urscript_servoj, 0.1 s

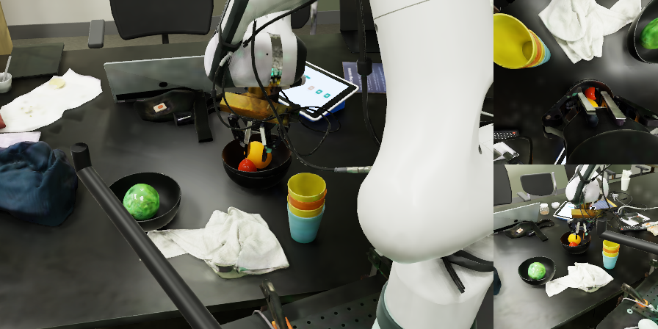R joints 11 32 -9 -120 16 152 26, 577 23 123, 1 6 -100, 60 80 5, 33. Camera -334 364 824, 75 -26 -60, -32 -95 1
servoj([0.1900, 0.5600, -0.1567, -2.0935, 0.2848, 2.6454, 0.4470])
rq_move(155)

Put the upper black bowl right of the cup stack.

servoj([0.0748, 0.5663, -0.1566, -2.1027, 0.3463, 2.6958, 0.3754])
rq_move(170)
